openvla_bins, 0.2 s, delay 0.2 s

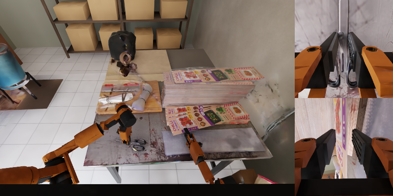R 238 211 869, -16 -56 82, 6 82 57, 26. L -115 263 844, -1 68 74, 22 -72 66, 15. Base. Camera 834, 0 -68 -74

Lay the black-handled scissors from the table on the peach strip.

128 128 128 128 128 128 92 120 127 123 128 125 125 0 128 128 128
